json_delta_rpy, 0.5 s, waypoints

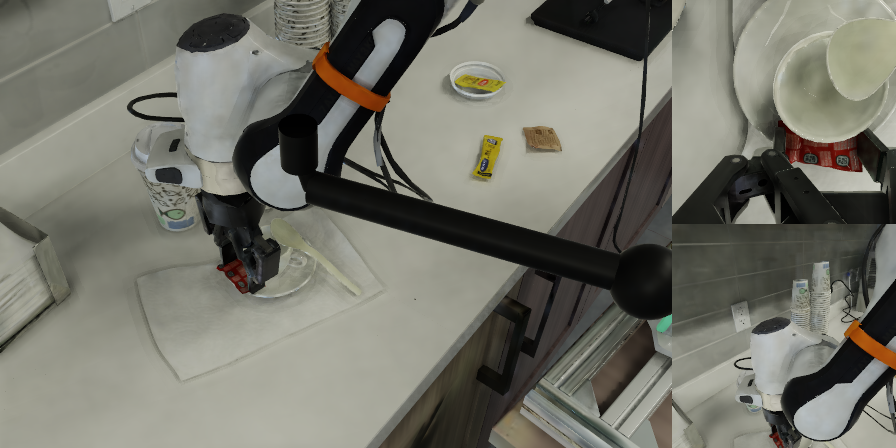R 431 379 33, 0 0 -100, -100 7 0, 57. Camera -101 744 764, 50 -50 -71, -70 -71 0

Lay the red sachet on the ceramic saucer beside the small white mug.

{"arm": {"position": {"x": -0.3, "y": 1.1, "z": 8.7}, "rotation": {"roll": -0.2, "pitch": 0.0, "yaw": 0.0}, "grip": 1.00}}
